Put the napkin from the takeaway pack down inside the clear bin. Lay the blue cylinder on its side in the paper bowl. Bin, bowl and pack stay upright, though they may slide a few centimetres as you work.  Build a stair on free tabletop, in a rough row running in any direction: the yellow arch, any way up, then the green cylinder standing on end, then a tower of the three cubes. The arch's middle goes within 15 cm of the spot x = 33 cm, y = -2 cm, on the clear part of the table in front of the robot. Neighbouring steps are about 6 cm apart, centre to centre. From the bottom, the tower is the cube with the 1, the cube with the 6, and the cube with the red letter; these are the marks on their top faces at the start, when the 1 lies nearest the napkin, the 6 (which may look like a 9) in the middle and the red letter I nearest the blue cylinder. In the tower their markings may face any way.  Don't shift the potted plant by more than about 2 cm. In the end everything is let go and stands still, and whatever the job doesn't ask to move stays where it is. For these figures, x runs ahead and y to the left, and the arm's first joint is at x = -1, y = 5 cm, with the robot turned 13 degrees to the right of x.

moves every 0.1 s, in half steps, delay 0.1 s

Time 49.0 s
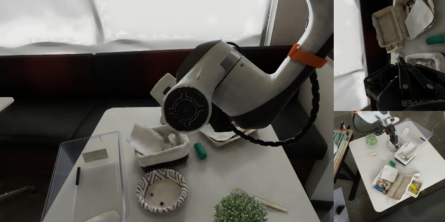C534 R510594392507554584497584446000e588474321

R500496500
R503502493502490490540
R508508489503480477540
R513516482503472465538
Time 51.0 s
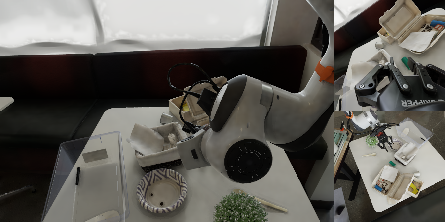C534 R519609379491553584591540485041e587474320

R519512479504466459500
R519510479504466459500
R519512479504464459500
R519512479504464459500
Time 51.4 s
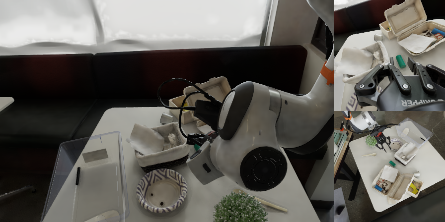C534 R521613375488554583598519502041e587474320

R519512479504464459500
R515534494503470465500
R509554507502476471500
R504562516503482479500
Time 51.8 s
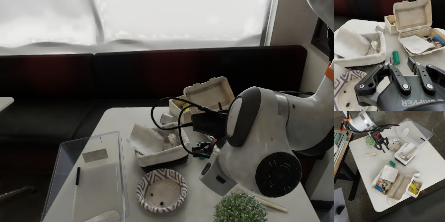C534 R523616373485556581598501517041e586474320

R499570522502490488500
R489566524501494494500
R484556527
R482546525
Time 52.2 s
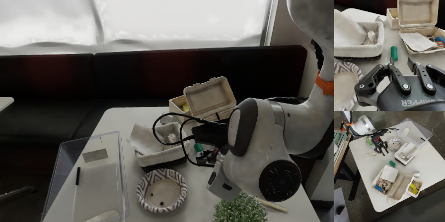C534 R525626376484558580597493524041e582479324

R483536523
R485530520
R487524518503502506500
R489522518505504505500
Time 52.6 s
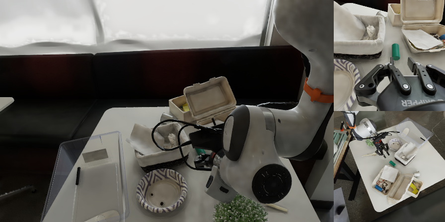C534 R524630377484558580596492525041e579483327

R489520518505504505500
R489520518505504505500
R490514516505504507500
R490508514505504507500
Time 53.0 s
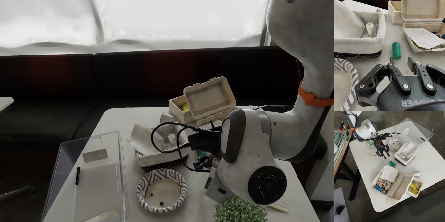C534 R524633378485559579596491525041e577485328

R492504511505504507500
R492500511505504507500
R492498511505504507500
R494498511505502507500
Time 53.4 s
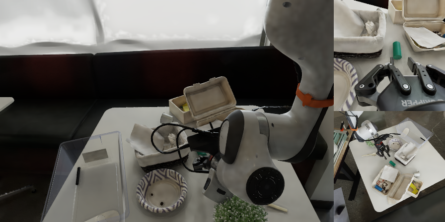C534 R523634379485559580597492524041e576486329

R493500507505502505500
R496502503
hold
hold
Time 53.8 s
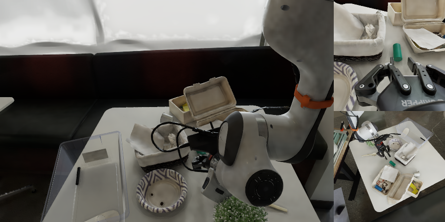C534 R523634380484557581597494524041e576487329

hold
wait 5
R498508516490500498500
R499518531483500494500
R497520533481500493500
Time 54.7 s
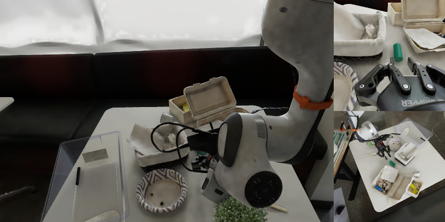C534 R522635381484558580597494523041e576487329

R497524535485500494500
R494526529491498493500
R493530521493496495500
R492532515493496495500
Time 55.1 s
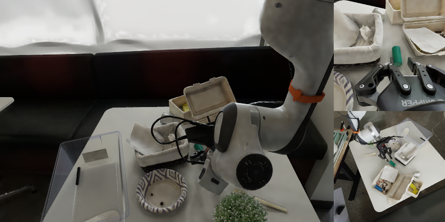C534 R522636386486561578597494522041e576488332

R492530513493496495500
R492526513493496497500
R494524515493496497500
R494524515493496497500
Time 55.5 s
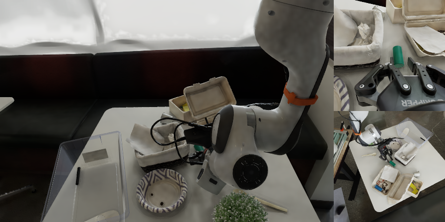C534 R522639388486561578597494522041e575491333

R496520511493498497500
R497516507493498497500
R496512501493498497500
R496510499493496497500
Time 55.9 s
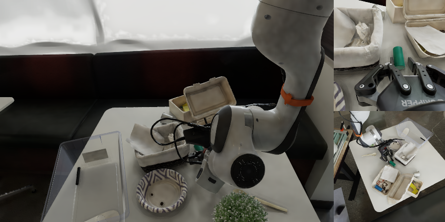C534 R521640390486561578597494522041e575492335

R498508498493496497500
R498508498493496497500
R500506500495498497500
R500504502
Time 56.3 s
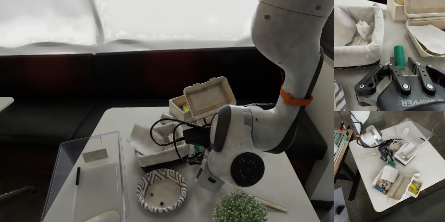C534 R521641390486563577597494523041e575492335

hold
hold
hold
hold
